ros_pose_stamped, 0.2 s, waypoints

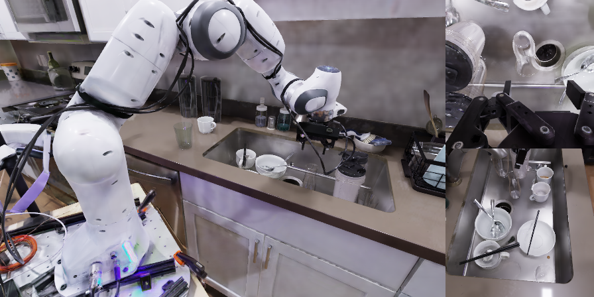R 750 -72 51, 22 10 -97, -43 91 0, 78. Camera -12 -485 486, 51 71 -47, 81 -59 -1
pose: {position: {x: 0.7498, y: -0.0718, z: 0.0507}, orientation: {x: -0.216, y: 0.969, z: 0.025, w: 0.120}}
gripper: {position: 0.0778}

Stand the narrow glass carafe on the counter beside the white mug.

pose: {position: {x: 0.7501, y: -0.0787, z: 0.0375}, orientation: {x: -0.206, y: 0.974, z: 0.007, w: 0.092}}
gripper: {position: 0.0782}
